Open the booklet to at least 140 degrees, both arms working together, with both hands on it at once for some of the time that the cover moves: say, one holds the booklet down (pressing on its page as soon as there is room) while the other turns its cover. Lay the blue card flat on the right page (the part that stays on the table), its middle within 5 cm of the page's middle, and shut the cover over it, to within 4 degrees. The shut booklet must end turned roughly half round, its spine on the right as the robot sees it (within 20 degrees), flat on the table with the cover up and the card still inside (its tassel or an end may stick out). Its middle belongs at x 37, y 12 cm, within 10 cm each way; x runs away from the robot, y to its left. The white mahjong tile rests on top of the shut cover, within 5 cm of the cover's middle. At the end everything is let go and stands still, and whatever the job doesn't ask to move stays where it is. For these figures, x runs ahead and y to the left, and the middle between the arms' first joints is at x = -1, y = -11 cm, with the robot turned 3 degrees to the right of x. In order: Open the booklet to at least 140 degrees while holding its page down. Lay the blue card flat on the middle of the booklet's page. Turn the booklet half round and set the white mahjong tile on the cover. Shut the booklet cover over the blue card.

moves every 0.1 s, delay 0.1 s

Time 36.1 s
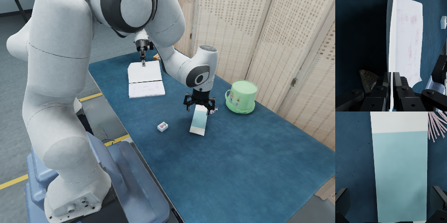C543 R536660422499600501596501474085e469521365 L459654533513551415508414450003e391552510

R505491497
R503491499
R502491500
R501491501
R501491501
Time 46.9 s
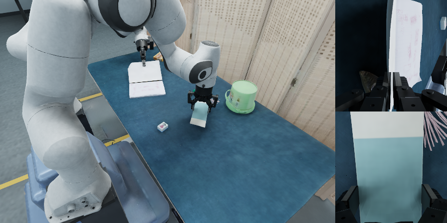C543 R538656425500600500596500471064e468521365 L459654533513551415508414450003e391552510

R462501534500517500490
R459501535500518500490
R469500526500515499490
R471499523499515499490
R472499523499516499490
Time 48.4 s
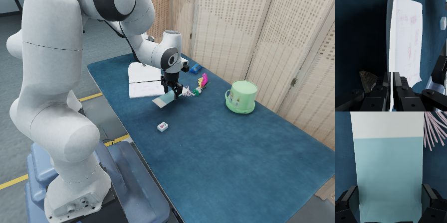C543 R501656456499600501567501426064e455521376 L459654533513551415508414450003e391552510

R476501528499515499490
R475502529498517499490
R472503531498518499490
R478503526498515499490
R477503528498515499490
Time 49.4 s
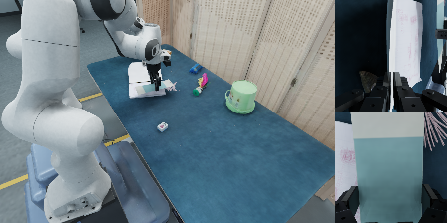C543 R478656475499600501537502407064e446524385 L459654533513551415508414450003e391552510

R473502533498518499490e490515518
R478502528498515498490
R482510525498512498490
R487516520498510498490
R491519517498509498490
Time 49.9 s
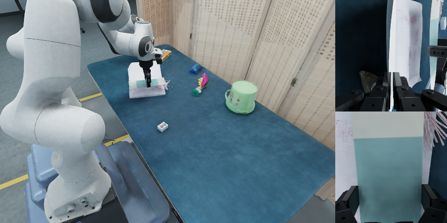C543 R468657484499600501521502402064e443528390 L459654533513551415508414450003e391552510

R494518515498508498490
R498517512499506498490
R501515510499504498490
R503513508500503498490
R503511507500503498490
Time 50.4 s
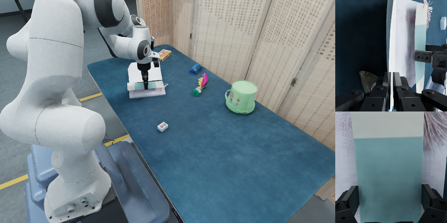C543 R465664486499600500517500401064e443532393 L459654533513551415508414450003e391552510

R503510507500503498490
R503510507500503498490
R503510507501503498490
R503508507501503498490
R503506507500503498490
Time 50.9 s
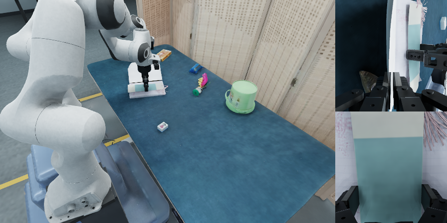C543 R465667486499600500517500401064e443534395 L459654533513551415508414450003e391552510

R503503506500503498490
R503501507500503498490
R503501507500503498490
R503501506500502498490
R502501505
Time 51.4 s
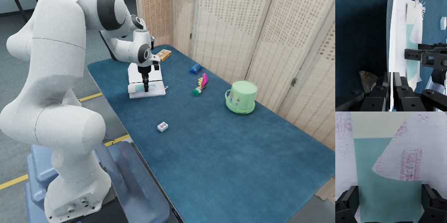C543 R466667487499600500515500401064e443535395 L459654533513551415508414450003e391552510

R502502503
R501501502
hold
hold
R501499498
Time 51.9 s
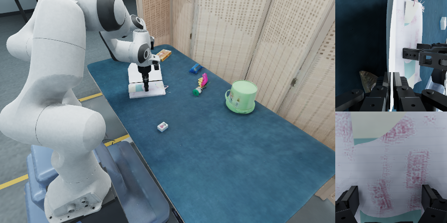C543 R466668488500600500514500401064e442536396 L459654533513551415508414450003e391552510

R501499498
R501499498
R501499498
R501499498
hold
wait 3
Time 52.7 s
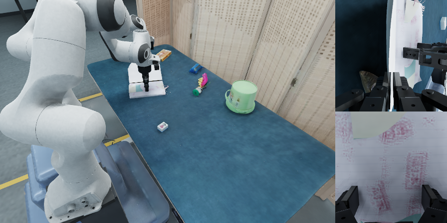C543 R466668488501600500515500401064e442536396 L459654533513551415508414450003e391552510

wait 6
R500499499500501500514
R500499499500501500512
R499499499500500500512
R499499499500500500506
hold
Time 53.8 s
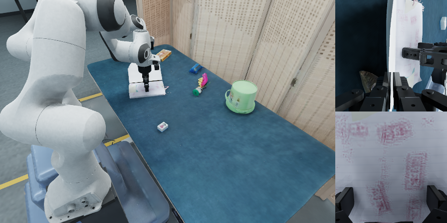C543 R466668488501600500514500401076e442535396 L459654533513551415508414450003e391552510

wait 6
R499488499
R499477499
R501464494500498500500
R503456488
R504459485501497500500
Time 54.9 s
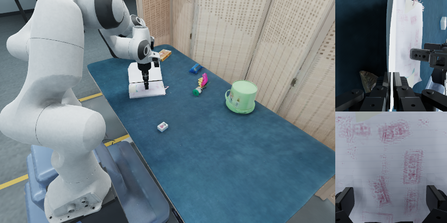C543 R466660488501600499515499401076e442531393 L459654533513551415508414450003e391552510

R508472472501494500500 L499497498503501501497
R512485461500490500500 L499494497506501501497
R514496453500488501500 L499491496509501501497
R512501464501490501500 L497491496509501501497
R511501465502490500500 L496488493512501502497
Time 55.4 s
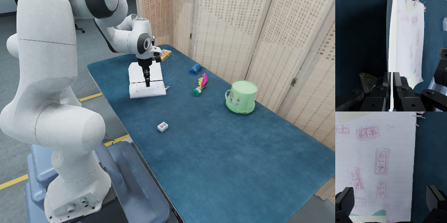C543 R470653475501600498522498402076e442522384 L460653532513555417508416446003e391548508

R511500464502489500500 L495485490515501503497
R511500460502488500500 L494483487518502503497
R509499469502490500500 L493485488515502503497
R510497467502490500500 L492485486516502504497
R511497465502489500500 L491485484516502504497
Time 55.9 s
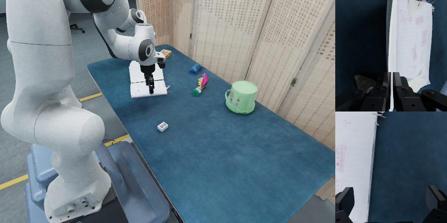C543 R474653461501600498532498405076e443517376 L462649530513568428509427433003e391536500

R513497461503487501500 L491485483518501505497
R510498469503490501500 L491488485514501505497
R511497467503490500500 L491488484515501505497
R511497466503489500500 L491488483516500506497
R512497462503488500500 L492487482518500506497
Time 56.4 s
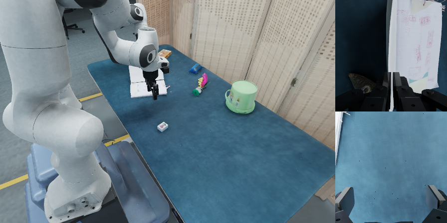C543 R479653447500600498542498409076e444513369 L462645526511580441510440421003e390524489

R510497471502490500500 L491489484514500506497
R511497469502490500500 L492489483515500505497
R512496467503489500500 L492490482516500506497
R515497462503488500500 L493490481518500506497
R513497470503491500500 L493491483514500505497
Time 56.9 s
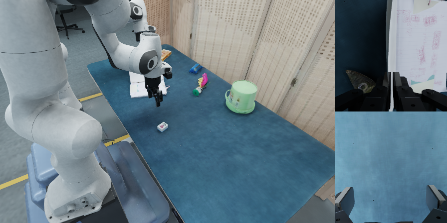C543 R482653433500600498553498415076e444509362 L463642521509590457512456411003e389516478

R514496468503491500500 L493491482515500505497
R514496467503490499500 L493492482516499505497
R516496462503489499500 L494492480518499505497
R513497471503491499500 L495492483514499505497
R513496472503491499500 L495493482514500504497
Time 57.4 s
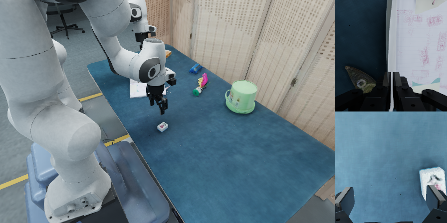C543 R486654419499600498561499421076e443507355 L463639515506596474513473405003e388510467

R513496476503491499500 L494494485512499504497
R513496477502492499500 L495495487512499504497
R513496479502493499500 L495495487511499504497
R512496483502493499500 L496495489510499503497
R511496487503494499500 L496495490508499503497
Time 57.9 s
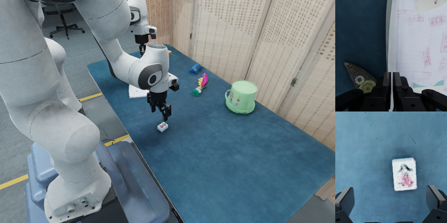C543 R489654409499600498567499426076e442505350 L463639511503599486513485402003e386508460

R510496490503495499500 L496495492507499502497
R509496495503496499500 L496496494506499502497
R508496499503497499500 L497496493507499502497
R507497502502497499500 L498496491508499503497
R507497503502498499500 L498496489510499503497
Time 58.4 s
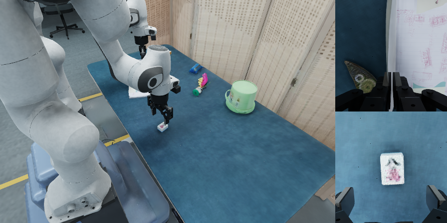C543 R490653406499600498569500428076e442505348 L463638509502600492513491401003e385507457

R506497503502498499500 L499495488510499503497
R506497503502498499500 L498495490508499502497
R506497503 L497495493506499501497
R505498502 L496496497504499501497
R503499501 L496496499503498501497
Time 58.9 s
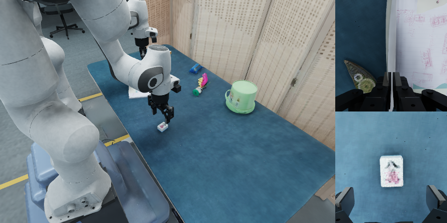C543 R491653406500600499571500429076e442505348 L463638507501600498513498401003e384506455

R501500501 L497497499503498502497
R500500501 L497497499503499501497
L498497499
L498497499
L498498500
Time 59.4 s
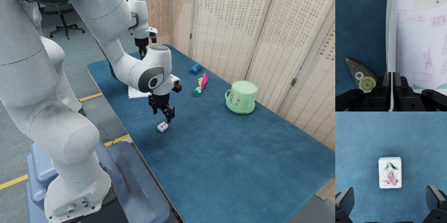C543 R491652406500600500571500430076e442505347 L463638506500600500514500401003e384506454

L498499501
L499500501
hold
hold
hold
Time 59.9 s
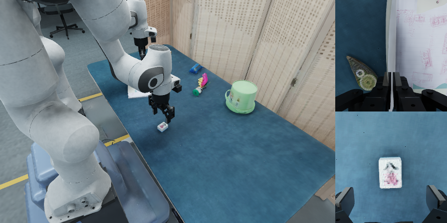C543 R491652406500600500571500429076e442505348 L462637506500600501514501401003e383505452

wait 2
R501507503 L503500496500503500497
R503514504 L506499492500507500497
R504523505 L509499485500513500497
R504532504500499500500 L511499481499518500497
R503537503499499500492 L512499478499523501497
R502538502498499500492 L513499476499527501497
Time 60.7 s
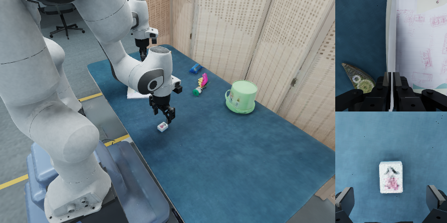C543 R492656407500600502571501429076e444506351 L465637502500600501500501400003e384505452

R502534503498499500491 L513499475499529501497
R502528504 L512500476499529501497
R502523504 L511500477499529501497
R502519503 L510500479499529501497
R503515503 L509500480499530501497
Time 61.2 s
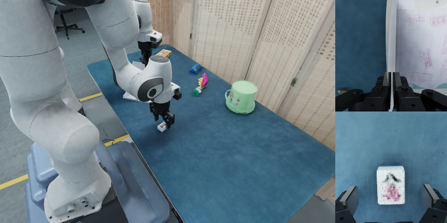C543 R492663407500600501571501430067e448509357 L470637494500600501465501406003e385505450

R503512502 L509500481499530501497
R503510502 L509500481499530501497
R502509502 L508500482500529501497
R502510502499500500460 L508500483500529501497
R502510502499500500460 L507500483499530501497
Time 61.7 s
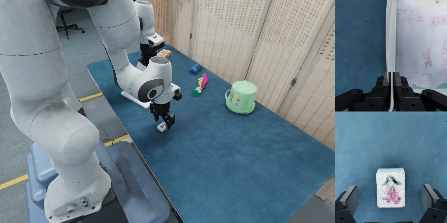C543 R492664407500600501571501430067e449509359 L473637487500600502434501425003e385505449

R502509501499500500460 L507500484499530501497
R501508501499501500463 L506500485499530501497
R501505501499501500479 L506500486499529501497
R500502499499501500485 L505500486499529501497
R500502499499501500485 L504500486499529501497
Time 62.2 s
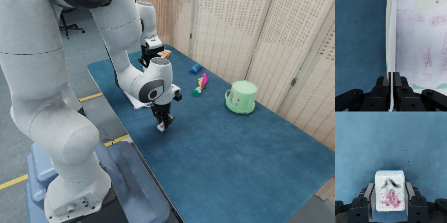C543 R492665408500600501572500430030e449510360 L475637483500600502411501454003e385505448

R500502499499501500485 L503500486499530501497
R500498499 L502500485499530501497
R500493499 L501500483499530501497
R500483499 L500500481499529501497
R499473499 L500500479499529501497
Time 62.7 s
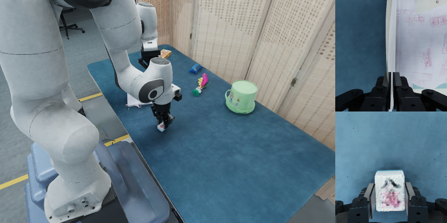C543 R493665408500600501572500430030e449510359 L476637478500600501401500490003e386505447

R499461498 L499499479499529501497
R498450498 L497498478499529500497
R496455497 L495497479499529500497
R494465495 L494497479499529500497
R493476494 L493496479499528500497
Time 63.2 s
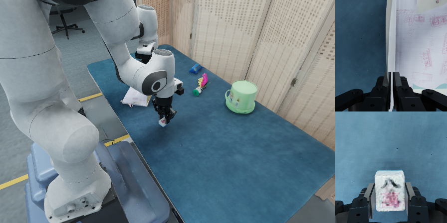C543 R494656410500600500571501430030e446507354 L476638472499600502404498527003e385505446

R492486491 L492496478499528499497
R491490490 L491497479498528499497
R491491491 L490497480498527499497
R492490493 L492497485498520499497
R494489497 L493498487499517499497
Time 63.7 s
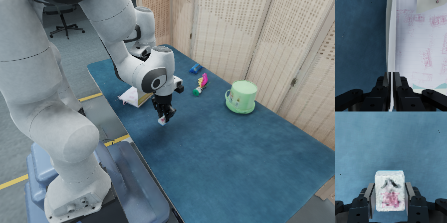C543 R493655408500600499571499430030e444506351 L473638466499600502418498558003e383504442

R497490499 L494498488499516499497
R500493501 L494499487498516499497
R501497501 L494499487498514499497
R502501501 L493500488498513499497
R502504501 L492500488498514499497
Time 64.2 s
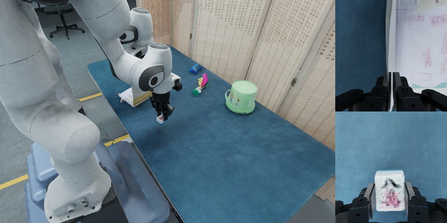C543 R492651407500600500571500429030e441505347 L471638463499600503430497572003e381504440

R501504501 L492500489498512499497
R501504501 L494500491498508499497
R501504501 L495500492497504500497
R501504501 L497500493497502500497
R501504501 L497500494497501500497
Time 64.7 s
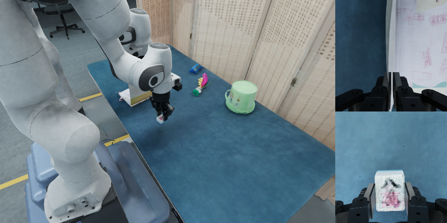C543 R492651407500600500571500429030e441505347 L470639462499600503437497578003e380504439

R502504501 L498500494497501500497
R502504501 L498500494
R502503502 L498500495
R503501502 L499500497
R503500503
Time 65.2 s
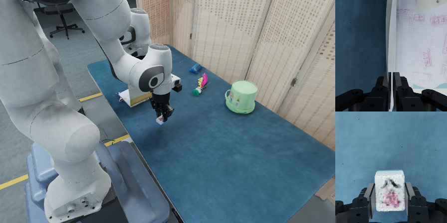C543 R492652407500600499571500429030e442505348 L469639461500600501438499578003e380504438

R503499503
R502499502
hold
hold
hold
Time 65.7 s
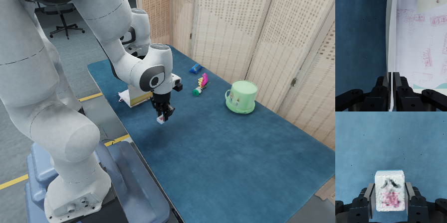C543 R492652408500600500571500429030e442505348 L469639461500600501438499578003e380504438

hold
L499500501500500500517
L499500501500500500517
L499500501500500500517
L501499501500500500505
L502499501
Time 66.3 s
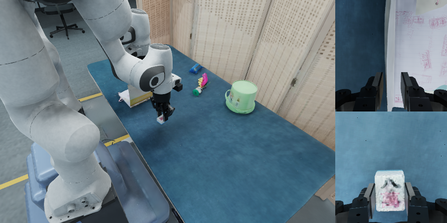C543 R492652408500600500571500429030e442505348 L468639461499600500438499578020e379503438

L502499501
L502499501
L502499501
L502499501
L502499501
L502499501
L499500505496500496504
L495501509493500493500
L489503516487500488513
L482505521485500485510
L476508525483500484520
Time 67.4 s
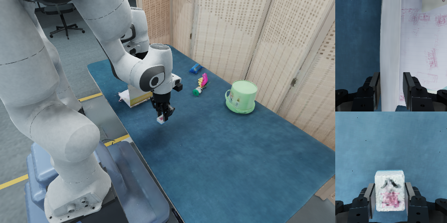C543 R492652408500600500571500429030e442505348 L468639464509599486439517577032e378503440

L473511526483500484511
L473516526483500484519
L473518524484497493509
L481515513488498497508
L489519503490500496500e487507559
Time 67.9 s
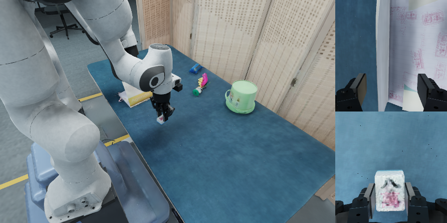C543 R492652407500600500571500429030e442505348 L458641475526590467441543569052e375503445

L499516499494504493500e473512575
R494500511 L496525502492505490500e461524602
R489500522 L489536510489505487500e444541630
R489500523 L485537510488505488500e441544630
R485500533 L479548509486504489500e441552636
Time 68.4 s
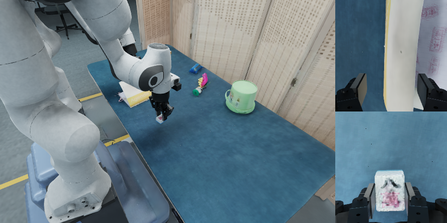C543 R490652410501600500572500430030e442505349 L459639480532589467444546569052e370504455

R483500540 L473561504483504490500e444560639
R487501533 L473565495483504493500e452561630
R491501523 L474567486484504496500e461560617
R496502512 L478564479485503498500e469556600
R493501518 L481561481486502499500e474556588
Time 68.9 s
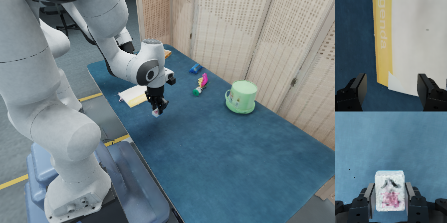C543 R486652419501600501572500431030e442506353 L454646487537584460450555567052e359511475

R487499530 L488549487490500499500e479550569
R480499543 L497532499494498498500
R476499549 L502518511499497498500
R475500551 L501509520502497499500
R476501550 L498505525504498500500e484514510
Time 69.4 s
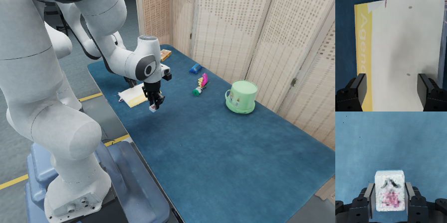C543 R480652430501600502572500430030e442507357 L448661481538577449452564560052e352525494

R478502548 L496503527504499500500e481513508
R478501548 L493493530504498501500
R478501548 L490483532503498500500
R479500548 L486476534504498501500e464497484
R479500547 L483467536506498503500e462492475
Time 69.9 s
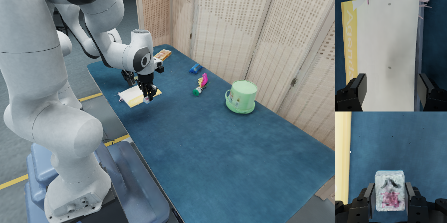C543 R471652447501600502572501430030e441511366 L445659488537579451452562563052e346526493

R480500546 L481462536507498504500
R480500545 L481458536507498504500
R485499536 L484467530507498505500
R485499536 L481469530508498507500e479489470
R484499536 L478470530508499508500e481489470
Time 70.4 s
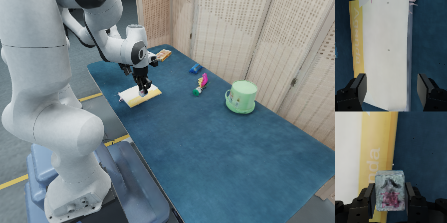C543 R464652461500600502572501430030e441515374 L440646497537581454451559564052e334523484

R483499538 L477467531508499509500
R485499534 L480471529508498507500
R487506530 L485481523507498506500
R490511525 L489492515505498505500
R492514521 L492499510504499505500e497500497
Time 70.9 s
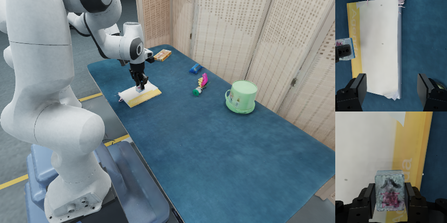C543 R459654471500600501572501430030e441519380 L435636503534584458449554567052e329520476

R493512517 L494501508504499505500e497501500
R495510514 L495500508503498505500
R497508511 L496499508503498504500
R498506509 L498498506502498502500
R499506508 L499498505
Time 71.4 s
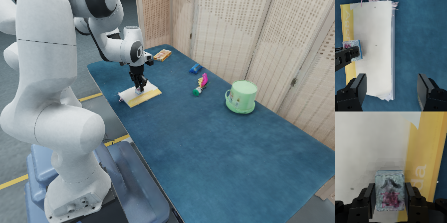C543 R458660473499600500571500430030e441523384 L434637505531587461447550568052e329520476

R499505508 L499498503
R499506508 L499498501
R499505508
R499502508
R499499508
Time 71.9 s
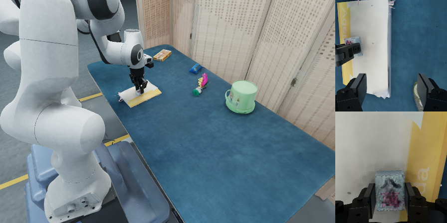C543 R458663473499600500571500430030e442524386 L433637506531587462446549568052e328521475

R499499508
R499499508
R499499507
R500499505
R501499502
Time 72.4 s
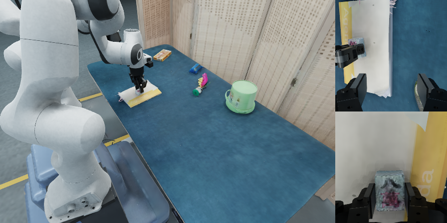C543 R457663475500600500571500430030e441525387 L434636506532587462446550568052e327521475

hold
R501499498
R501499497
R501499497e505499498
R500499498
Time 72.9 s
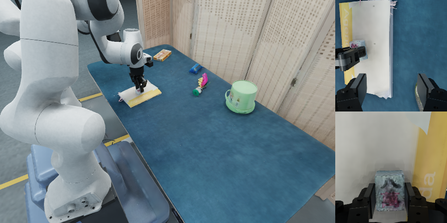C543 R458662476501600500571500430030e441525387 L433637505532587461446550568052e327521475

R500499498
hold
hold
hold
hold
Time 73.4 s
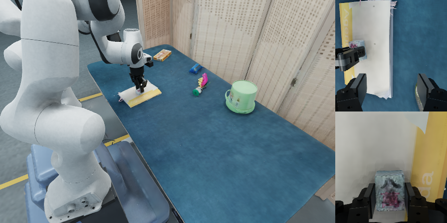C543 R458662475501600499571499429030e442525387 L433637505532587461446550568052e327521475

hold
hold
hold
hold
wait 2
R500500499501500500522
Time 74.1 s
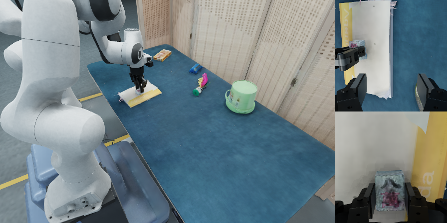C543 R458662475500600500571500430030e442525387 L433637505532587461446550568052e327521475

R500500499501500500522
R500500499501500500522
R500500499501500500514
hold
hold
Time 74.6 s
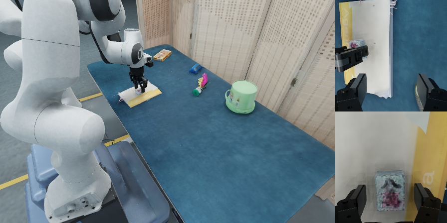C543 R458663475500600500571500430052e442525387 L434637505532587462446550568052e327521475

hold
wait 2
R500498500
R500498500
R500486500
R500475500
